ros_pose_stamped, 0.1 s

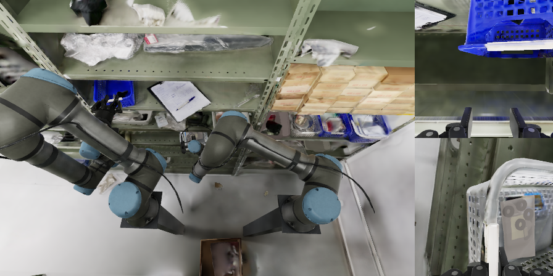R 519 167 120, 48 10 -87, 85 17 49, 12. L 483 532 685, 99 2 -12, -2 100 0, 44. Camera -138 45 1442, 48 2 -88, 3 -100 -1
right_pose: {position: {x: 0.5192, y: 0.1674, z: 0.1202}, orientation: {x: 0.612, y: 0.749, z: 0.197, w: 0.161}}
right_gripper: {position: 0.0124}
left_pose: {position: {x: 0.4830, y: 0.5318, z: 0.6850}, orientation: {x: -0.006, y: 0.749, z: 0.008, w: 0.663}}
left_gripper: {position: 0.0437}

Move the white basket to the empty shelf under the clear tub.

right_pose: {position: {x: 0.5224, y: 0.1678, z: 0.1152}, orientation: {x: 0.612, y: 0.749, z: 0.197, w: 0.161}}
right_gripper: {position: 0.0004}
left_pose: {position: {x: 0.4830, y: 0.5317, z: 0.6852}, orientation: {x: -0.005, y: 0.748, z: 0.008, w: 0.663}}
left_gripper: {position: 0.0439}
